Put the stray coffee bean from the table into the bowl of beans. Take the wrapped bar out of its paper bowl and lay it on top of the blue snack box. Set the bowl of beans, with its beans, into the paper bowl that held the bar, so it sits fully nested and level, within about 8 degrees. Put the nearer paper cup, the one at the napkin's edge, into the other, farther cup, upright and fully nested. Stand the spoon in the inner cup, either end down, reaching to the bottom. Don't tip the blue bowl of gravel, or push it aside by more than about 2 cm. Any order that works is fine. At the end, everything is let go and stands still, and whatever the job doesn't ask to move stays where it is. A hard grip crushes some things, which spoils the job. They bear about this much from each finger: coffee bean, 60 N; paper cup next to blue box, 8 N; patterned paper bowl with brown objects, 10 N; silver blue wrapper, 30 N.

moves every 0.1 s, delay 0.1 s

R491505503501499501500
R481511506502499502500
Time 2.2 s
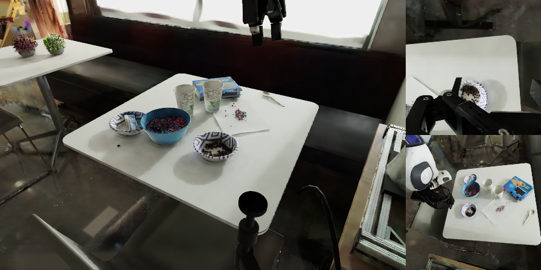C534 R538538388516596478439492421089e626436348

R462522512503497504460
R446531516504495506460
R433538520505494507460
R425542523506493507460
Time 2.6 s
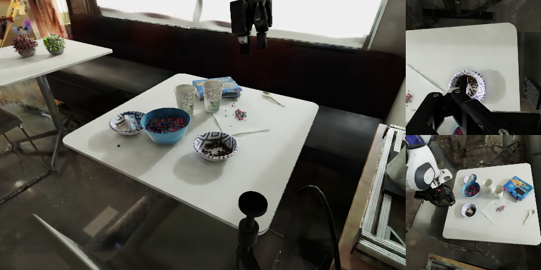C534 R527545392510598483441492420065e619436352

R421544525506492507460
R419545526507492507470
R418545527507492507480
R417544527507492507490
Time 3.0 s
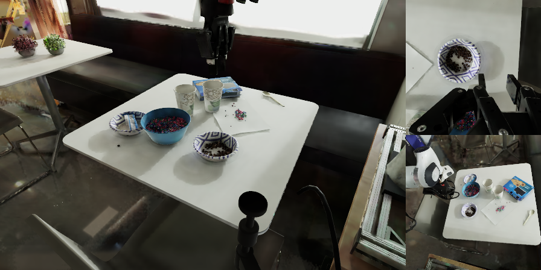C534 R506558398502599490446493416025e603440361

R417544527507492507500
R416544527507492507500
R416544527507492508500
R415544527507493508500
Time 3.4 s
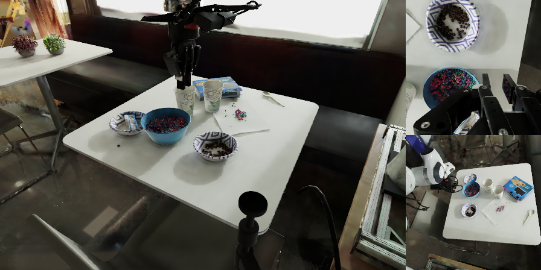C534 R484571405495600496453494412024e586449370

R415545527507493508500
R415545528507493508500
R414545529508493509500
R413546530508493509500
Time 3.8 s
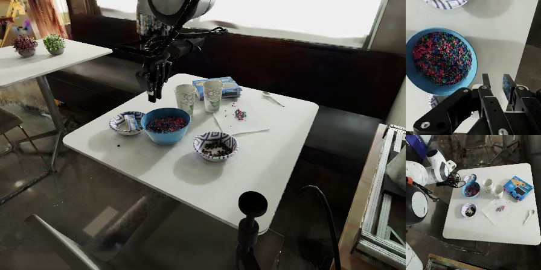C534 R462583412487599501458496409024e571463376

R419547529508493508500
R424549527508493507500
R441544522507495505500
R455539518505496504500
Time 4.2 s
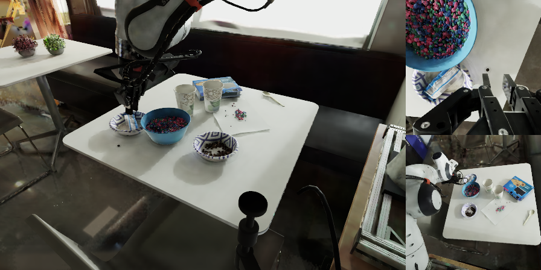C534 R444597417480598505463497407024e559480380

R469524513504497503500
R478511511504497502500
R484501509504498502500
R488497507504498501500
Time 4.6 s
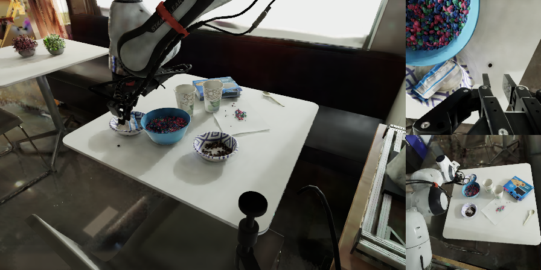C534 R439604419478597506464497407024e555490381

R491497506503498501500
R493498505503498500500
R496500504503498500500
R498501503
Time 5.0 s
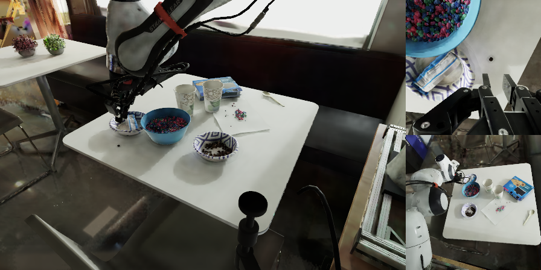C534 R437603420477597508465499406024e554491381

R500501501
R500501501
hold
hold
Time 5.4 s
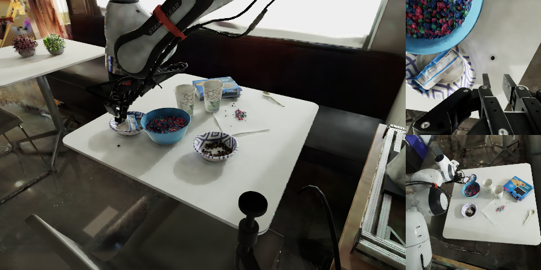C534 R436603421477597509466501406024e553493380

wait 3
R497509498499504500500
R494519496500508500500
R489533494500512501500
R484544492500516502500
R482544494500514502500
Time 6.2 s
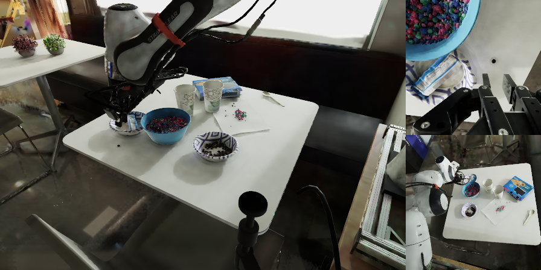C534 R435610420479597510459501409024e552498379

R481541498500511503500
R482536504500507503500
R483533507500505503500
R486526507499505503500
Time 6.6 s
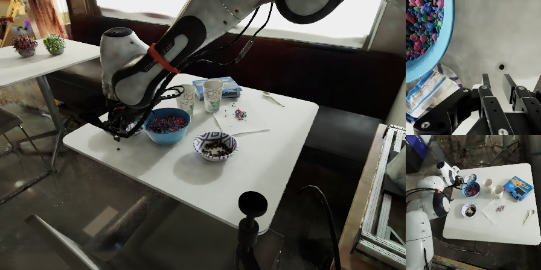C534 R432622419479597513454502411024e549510377

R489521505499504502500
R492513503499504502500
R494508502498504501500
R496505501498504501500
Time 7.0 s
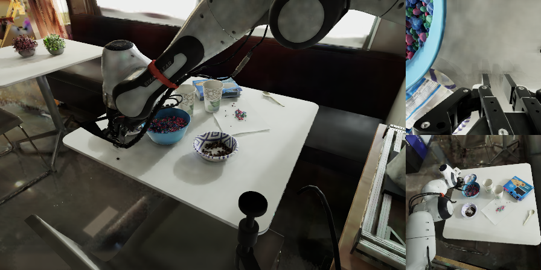C534 R430628420478597513454502411024e548518377

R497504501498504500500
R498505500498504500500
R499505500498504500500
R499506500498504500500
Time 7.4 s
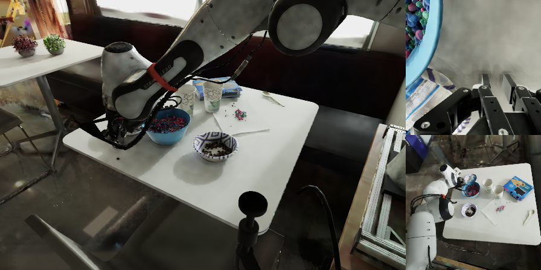C534 R429629420478596514454502411024e548521377

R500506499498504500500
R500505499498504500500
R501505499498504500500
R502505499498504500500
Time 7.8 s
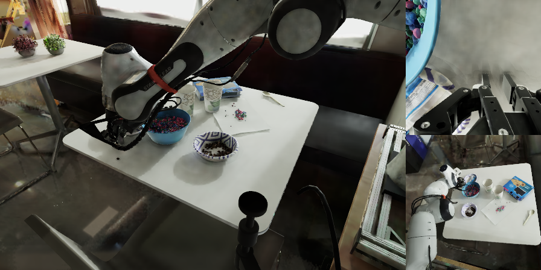C534 R429629421477596514454502411024e548522377

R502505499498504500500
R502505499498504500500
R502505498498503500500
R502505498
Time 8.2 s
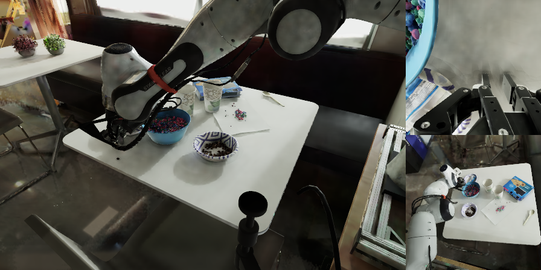C534 R429629421477596513452501412024e548522377

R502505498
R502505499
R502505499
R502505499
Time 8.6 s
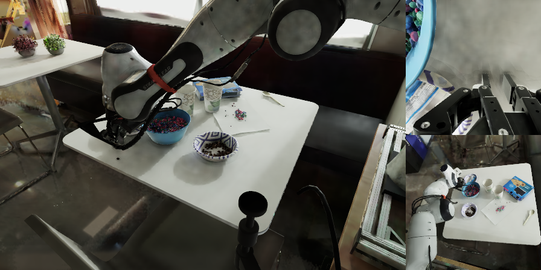C534 R429629421477597513451500413024e548521377

R502504499
R502504499
R501495498
R501485497
R504480483
R507476468
R511476456
R514477450
R516484461
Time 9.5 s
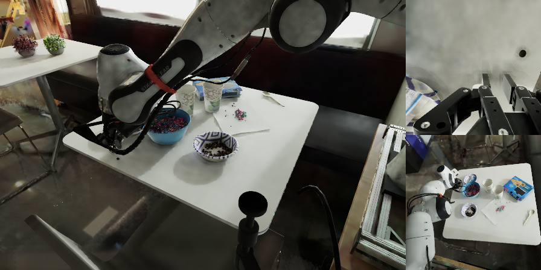C534 R429628410478597512451499413024e547516374

R516491473
R514496488
R510498497
R507496500
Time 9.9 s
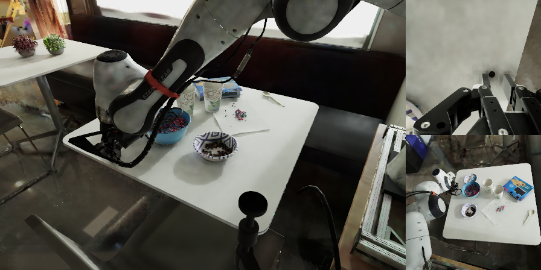C534 R431629403478597512450500413024e546511370

R507498500
R507499500
R507501500
R507502500
R507504500
R507504500
R507504500
R507504500
R507504500
R507504500
R507504500
R507504500
R507504500
R507504500
R507504500
R507504500
R507504500
R507504500
R507500501
R508497502
R508497502
R508497501
R508499501
R508501501
R508501501
R508501501
R508501501501499500476
R508501501501499500476
